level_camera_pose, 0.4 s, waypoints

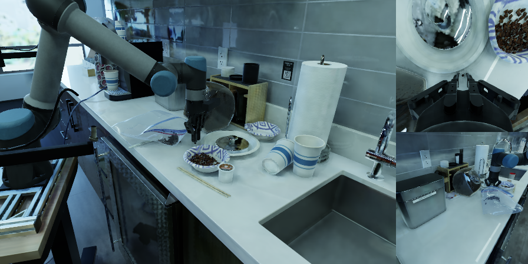R -4 428 929, 0 100 0, -51 0 -86, 18. Camera 460, 0 40 92, 100 -1 0
R499607482500600500449500414018

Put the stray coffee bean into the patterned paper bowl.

R499610483500600500449500414018
